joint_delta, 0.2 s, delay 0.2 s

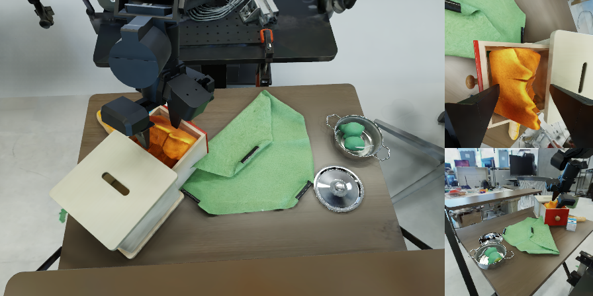R joints -7 128 102 -42 4 -62, 517 -73 111, 38 -11 -92, 74 -56 37, 70. Camera 776 36 563, -45 0 -89, 0 100 0

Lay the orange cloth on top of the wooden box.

R506505510487513508492
